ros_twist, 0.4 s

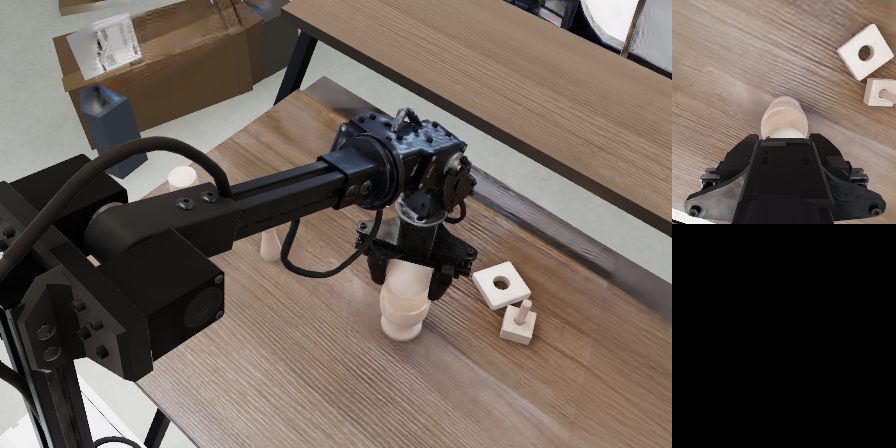R 321 -16 95, -1 2 -100, 38 -92 -2, 40. Camera 23 -176 596, 47 39 -79, 63 -77 0

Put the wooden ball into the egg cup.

twist: {linear: {x: 0.004, y: 0.005, z: -0.031}, angular: {x: 0.00, y: 0.01, z: 0.01}}
gripper: {position: 0.000}
